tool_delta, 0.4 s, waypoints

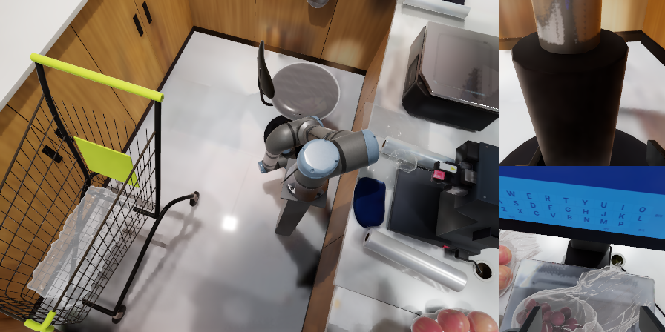R 413 637 -395, 47 88 -11, -22 0 -98, 87. L 308 1649 1003, 37 49 79, 91 0 -42, 88. Camera 1048, 0 92 40, 100 0 0

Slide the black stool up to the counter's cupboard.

R500500500500500500501 L502538499499503501499
